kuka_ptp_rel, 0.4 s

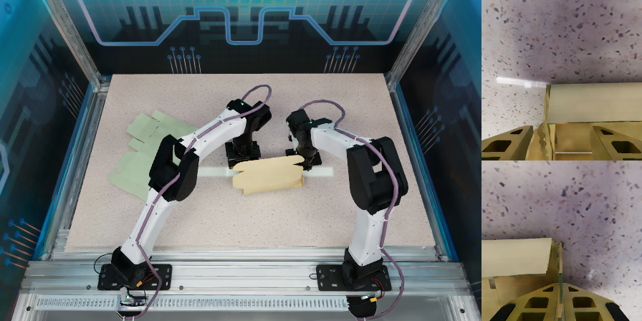R joints 20 111 73 -46 2 12, 345 -181 14, 9 1 -100, 15 -99 1, 0. L joints -40 138 122 -78 4 -47, 338 4 44, -9 -1 -100, 13 -99 0, 41. Camera -167 7 946, 50 0 -86, 0 -100 0

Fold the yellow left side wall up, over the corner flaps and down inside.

R: GRIP(0.0)
L: PTP_REL {A1 -0.04, A2 0.01, A3 -0.14, A4 0.05, A5 0.06, A6 -0.09}
L: GRIP(41.7)
